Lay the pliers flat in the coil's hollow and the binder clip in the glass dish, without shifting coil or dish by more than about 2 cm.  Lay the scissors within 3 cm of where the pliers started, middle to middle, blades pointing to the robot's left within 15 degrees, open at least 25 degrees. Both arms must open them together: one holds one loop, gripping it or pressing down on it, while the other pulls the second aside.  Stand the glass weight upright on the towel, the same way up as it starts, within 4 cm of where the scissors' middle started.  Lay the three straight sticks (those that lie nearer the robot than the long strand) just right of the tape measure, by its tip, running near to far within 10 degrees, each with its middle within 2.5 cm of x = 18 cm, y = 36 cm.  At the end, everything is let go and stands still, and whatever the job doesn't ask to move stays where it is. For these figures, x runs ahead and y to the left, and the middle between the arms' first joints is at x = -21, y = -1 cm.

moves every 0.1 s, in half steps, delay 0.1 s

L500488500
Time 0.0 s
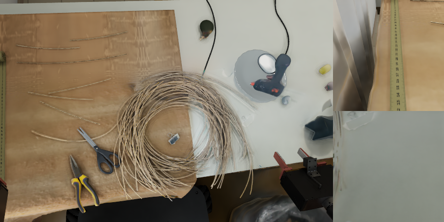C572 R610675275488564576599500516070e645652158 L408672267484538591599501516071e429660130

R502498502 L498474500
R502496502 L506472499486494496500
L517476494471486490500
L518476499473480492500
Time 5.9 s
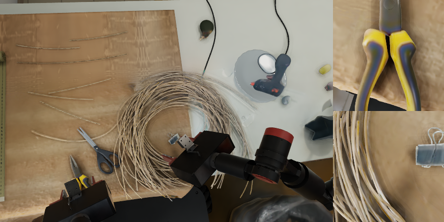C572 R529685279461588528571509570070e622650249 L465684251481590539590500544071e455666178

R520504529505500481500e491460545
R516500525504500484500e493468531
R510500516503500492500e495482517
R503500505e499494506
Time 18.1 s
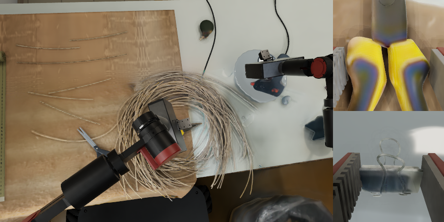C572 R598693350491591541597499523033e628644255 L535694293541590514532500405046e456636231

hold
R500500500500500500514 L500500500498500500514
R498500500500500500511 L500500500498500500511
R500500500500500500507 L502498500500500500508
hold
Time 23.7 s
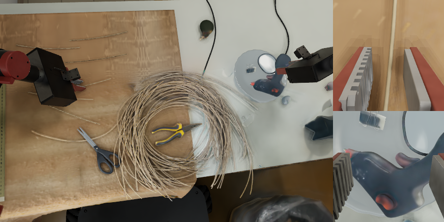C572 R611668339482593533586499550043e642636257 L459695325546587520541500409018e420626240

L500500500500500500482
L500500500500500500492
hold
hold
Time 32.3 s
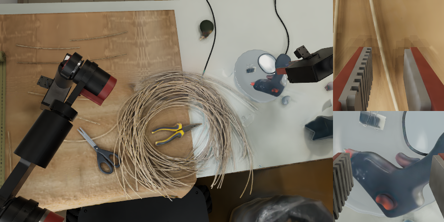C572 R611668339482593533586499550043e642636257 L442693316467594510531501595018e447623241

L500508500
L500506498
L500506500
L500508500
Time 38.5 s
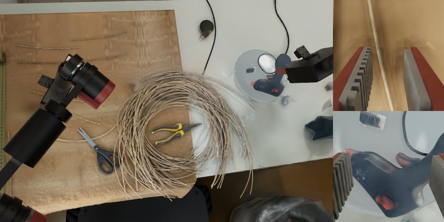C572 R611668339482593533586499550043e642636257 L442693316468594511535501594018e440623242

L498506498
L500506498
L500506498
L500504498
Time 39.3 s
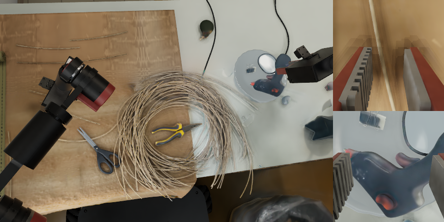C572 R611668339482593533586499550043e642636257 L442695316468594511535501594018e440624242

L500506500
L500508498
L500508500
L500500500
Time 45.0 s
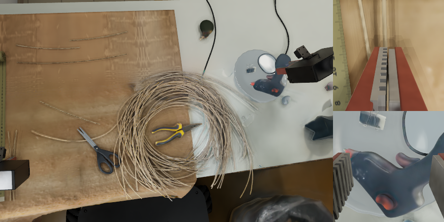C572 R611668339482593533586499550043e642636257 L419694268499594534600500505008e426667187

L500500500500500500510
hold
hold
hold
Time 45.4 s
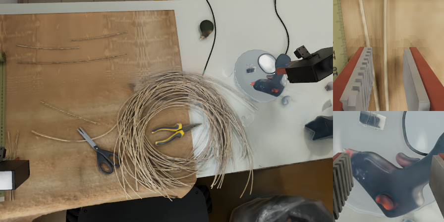C572 R611668339482593533586499550043e642636257 L419694268499594533600500505017e427667189

L500484500
L500468500
L522444526500482500500
L543426551500466500500
L529454537502482500500
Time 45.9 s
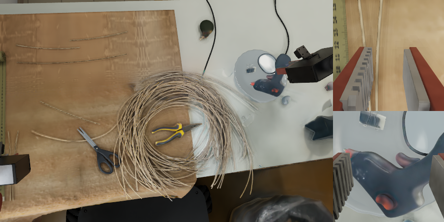C572 R611668339482593533586499550043e642636257 L423683273494594532598500518017e429665196

L508488511
hold
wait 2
L502500502500498500500e502500500
L505504509498494498500e503498507
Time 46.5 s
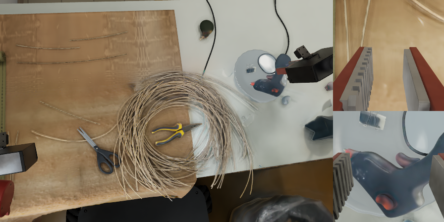C572 R611668339482593533586499550043e642636257 L425682274494594533598500519017e433662202

L511508518496488497500e506494513
L518512527496480497500e511490520
L523514534497476495500e516488525
L528516539495472495500e518482531
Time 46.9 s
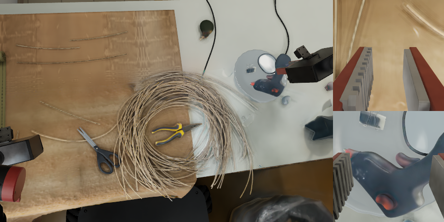C572 R611668339482593533586499550043e642636257 L428685279492595529594498533017e435660206

L532516543495468495500e519478535
L534516546494468497500e523476538
L538516544496466499500e524472540
L538514544496464499500e525470538
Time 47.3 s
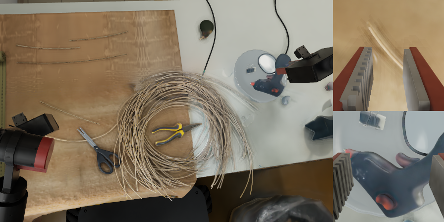C572 R611668339482593533586499550043e642636257 L435689288487597522582498557017e440655214

L538512542498464502500e524468540
L536510540499464504500e525466538
L535510536499466504500e525464536
L531506533501466504500e523464534
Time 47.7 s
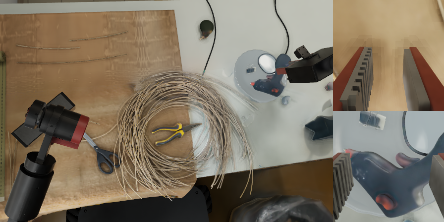C572 R611668339482593533586499550043e642636257 L443692297480597515563500578017e445648222

L528504529503468507500e523464532
L525502524503472507500e522466528
L521500521503476507500e519468523
L518500517505478507500e517472521
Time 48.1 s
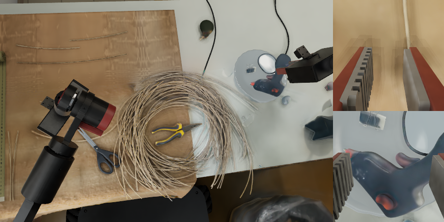C572 R611668339482593533586499550043e642636257 L448693302472595512543502590017e449642227

L512498512505482507500e514478514
L507498509501488504500e510482512
L505498507502494502500e505490507
L504498503e502498502
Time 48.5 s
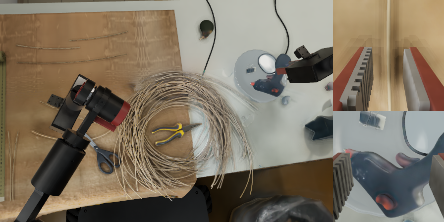C572 R611668339482593533586499550043e642636257 L450693304468594511534501594017e451638230

hold
hold
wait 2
L498504500
L498506498
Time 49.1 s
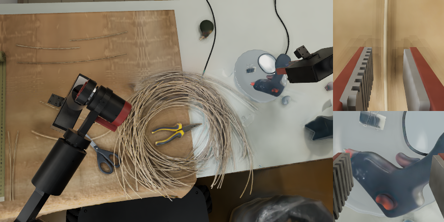C572 R611668339482593533586499550043e642636257 L450693304468594511534500594017e451638230

L500504498
L500506500
L500506500
hold
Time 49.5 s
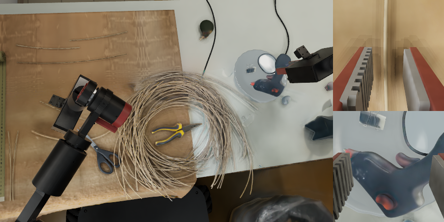C572 R611668339482593533586499550043e642636257 L450694303468594511534500594017e452638230

L500504500
L498506500
L500506500
L500506500
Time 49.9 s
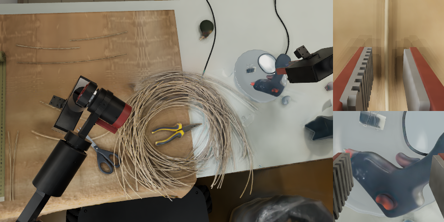C572 R611668339482593533586499550043e642636257 L450695303468594511534500594017e451639229

L500506500
L500506500
L500506500
L500500500
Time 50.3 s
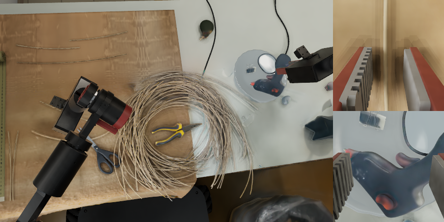C572 R611668339482593533586499550043e642636257 L451696303468594512534500594018e451639229

L500500500
L500500500
L500498498
L500498498
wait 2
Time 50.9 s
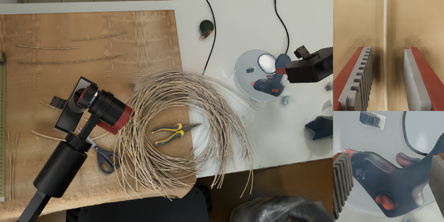C572 R611668339482593533586499550043e642636257 L450696303468594512534500594018e452639229

L500500500500500500482
L500500500500500500482
L500500500500500500492
hold
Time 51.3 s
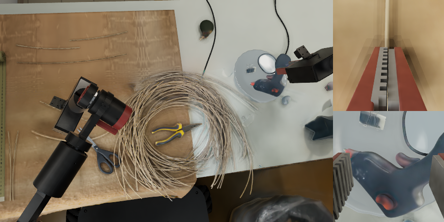C572 R611668339482593533586499550043e642636257 L450696303468594512534500594001e451639229

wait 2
L500480500
L500460500
L488454486500518500500
L474454470500534500500
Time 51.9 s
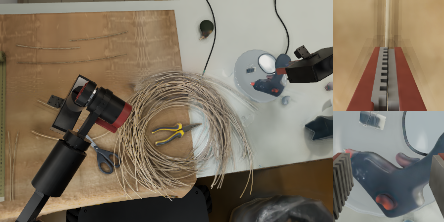C572 R611668339482593533586499550043e642636257 L450688302469594514541500591001e450640228

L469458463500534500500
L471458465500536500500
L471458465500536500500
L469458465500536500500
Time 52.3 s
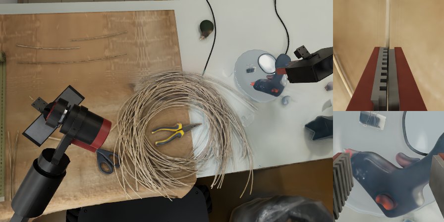C572 R611668339482593533586499550043e642636257 L443679294474594522564500577001e443647224

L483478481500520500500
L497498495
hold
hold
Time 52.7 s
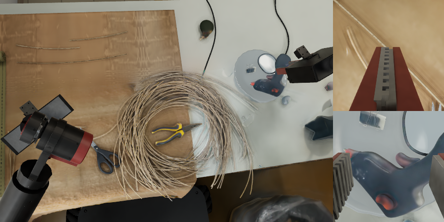C572 R611668339482593533586499550043e642636257 L440676292476594524571500571000e439649222

hold
L500498500500500500518
L500496500500500500518
L500496500500500500511
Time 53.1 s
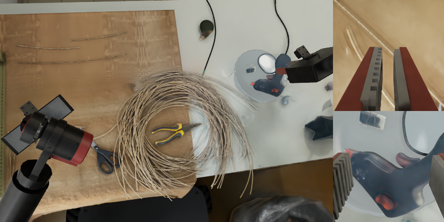C572 R611668339482593533586499550043e642636257 L440676292476594524571500571012e439649222

hold
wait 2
L496504501498494498500e502498502
L491514509499476492500e509492505
L484526514498454484500e519488511
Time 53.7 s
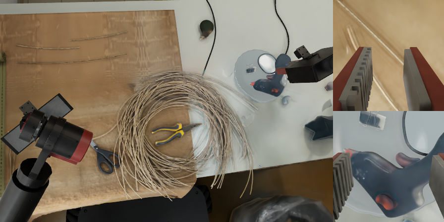C572 R611668339482593533586499550043e642636257 L440677292477595521564499576018e440648223

L484538514495442479500e526482514
L493548509491436476500e530478515
L504552503490436474500e530478513
L513550496489444478500e527480510
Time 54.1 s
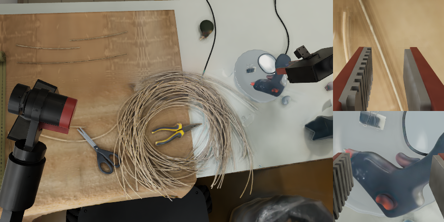C572 R611668339482593533586499550043e642636257 L437688294487599506520496598018e445645225

L518542491491456482500e523484508
L515526494494474489500e516490504
L507510497497492495500e506496503
L502500500
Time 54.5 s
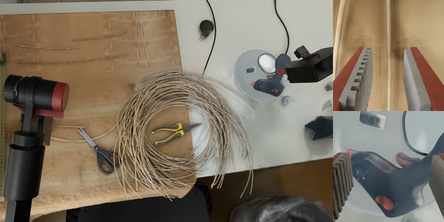C572 R611668339482593533586499550043e642636257 L440694293495600499498501600018e449642227

hold
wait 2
L500504500
L500508500
L500508500
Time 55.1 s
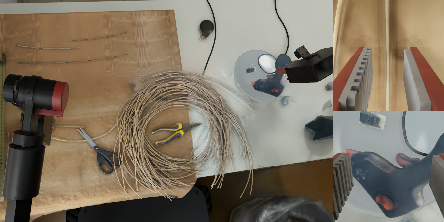C572 R611668339482593533586499550043e642636257 L440694293495600500499500600018e449642227

L500508500
L500506500
L500506500
L500506500
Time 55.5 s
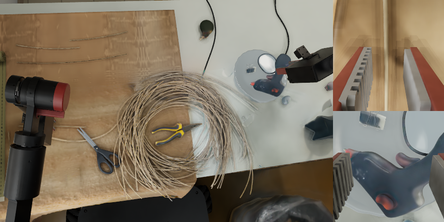C572 R611668339482593533586499550043e642636257 L440696293495600500499500600018e449642227

L500506500
L500508500
L500508500
L500506500
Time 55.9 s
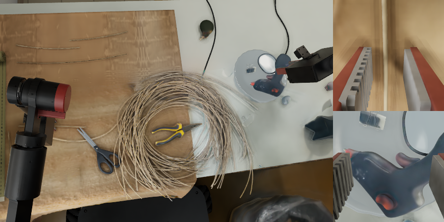C572 R611668339482593533586499550043e642636257 L441697293495600500499500600018e449643226

L500500500
L500500500
L500500500
L500498498
L500498498
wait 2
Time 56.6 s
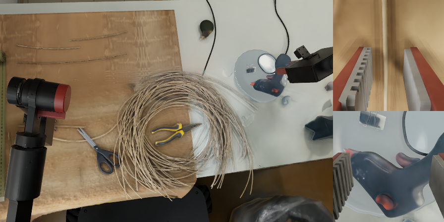C572 R611668339482593533586499550043e642636257 L441697293495600500499500600018e449643226

L500500500500500500495
L500502500500500500495
L500502500500500500493
L500500500500500500493
L500502500500500500495
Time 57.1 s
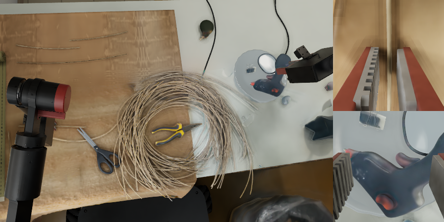C572 R611668339482593533586499550043e642636257 L441697293495600499499501600008e449643226

L500502502500500500495
hold
hold
L496502499
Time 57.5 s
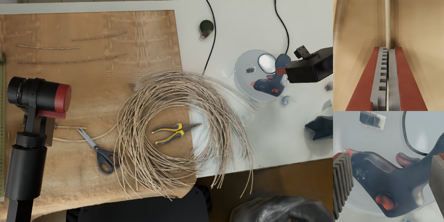C572 R611668339482593533586499550043e642636257 L441697293495600499500501600001e449643226

hold
L500502500500500500505
hold
hold
hold
hold
L500500500
hold
L500498500
L500500500
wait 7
L488486502
L475474502
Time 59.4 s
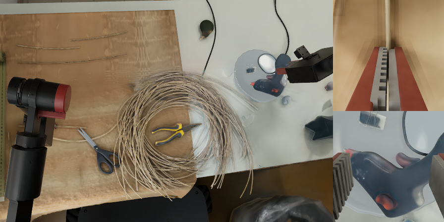C572 R611668339482593533586499550043e642636257 L440696292496600499499501600001e448643226

L472474498500516500500
L473478494500532500500
L484488496500518502500
L496496499
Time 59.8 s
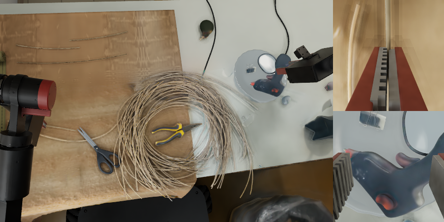C572 R611668339482593533586499550043e642636257 L434691292495600500513501599001e445643227

hold
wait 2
L500500498500502500500e500502498
L500502498500506498500e501504496
L499502496500510498500e501504496
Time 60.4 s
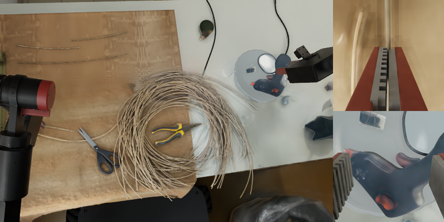C572 R611668339482593533586499550043e642636257 L434692292495600500515501599001e445643227

L497500493500514500500e503506492
L495502491500520500500e503508490
L494502487500524498500e504510488
L494502485500526498500e504512486
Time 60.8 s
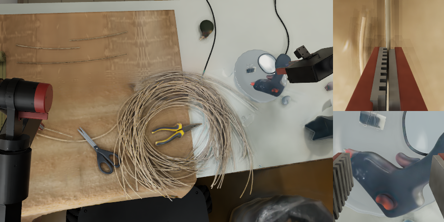C572 R611668339482593533586499550043e642636257 L433692290496600501530501596001e445645225

L494502485500528498500e504512486
L491504482500532498500e506512485
L489504480500534500500e507514483
L491504478500534500500e507514483
